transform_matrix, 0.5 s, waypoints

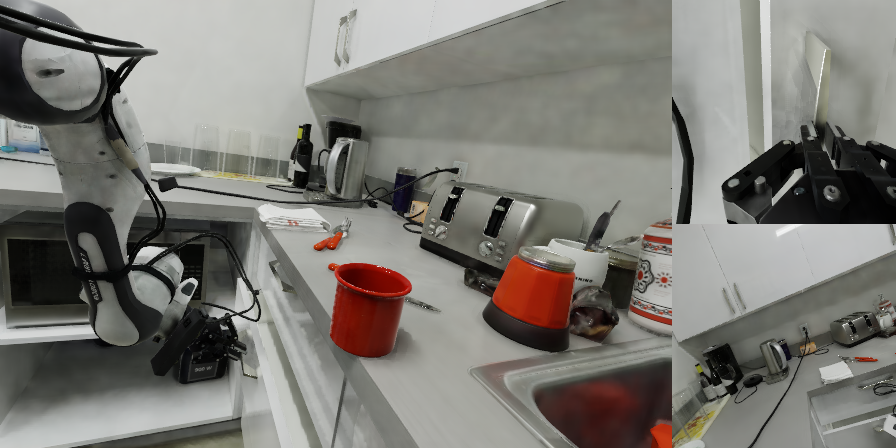R 710 -20 -273, 56 -62 -55, -38 40 -84, 14. Camera 128 -400 222, 92 31 -23, 35 -92 16
matrix: -0.737 -0.377 0.561 0.710 -0.676 0.396 -0.622 -0.020 0.012 -0.837 -0.546 -0.273; gripper: 0.014

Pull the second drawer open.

matrix: -0.734 -0.386 0.559 0.588 -0.679 0.416 -0.604 0.105 0.001 -0.823 -0.568 -0.273; gripper: 0.000
